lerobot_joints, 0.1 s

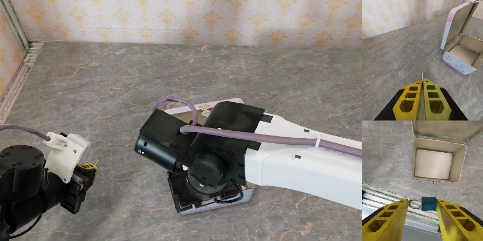R joints 67 92 82 -70 14 44, 162 -24 166, 27 6 -96, 37 -93 4, 47. L joints -28 27 20 -25 -5 1, 211 195 140, 77 -36 -53, -45 -89 -6, 0. Camera -98 -19 697, 62 6 -78, 7 -100 -2
{"right_j1.pos": 66.9, "right_j2.pos": 92.1, "right_j3.pos": 82.2, "right_j4.pos": -70.1, "right_j5.pos": 13.5, "right_j6.pos": 44.1, "right_grip.pos": 51, "left_j1.pos": -27.9, "left_j2.pos": 26.9, "left_j3.pos": 20.1, "left_j4.pos": -25.3, "left_j5.pos": -5.2, "left_j6.pos": 0.6, "left_grip.pos": 1}

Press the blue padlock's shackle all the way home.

{"right_j1.pos": 68.8, "right_j2.pos": 85.5, "right_j3.pos": 71.0, "right_j4.pos": -62.8, "right_j5.pos": 15.4, "right_j6.pos": 48.4, "right_grip.pos": 40, "left_j1.pos": -16.1, "left_j2.pos": 33.2, "left_j3.pos": 26.0, "left_j4.pos": -27.1, "left_j5.pos": 17.4, "left_j6.pos": 13.9, "left_grip.pos": 0}
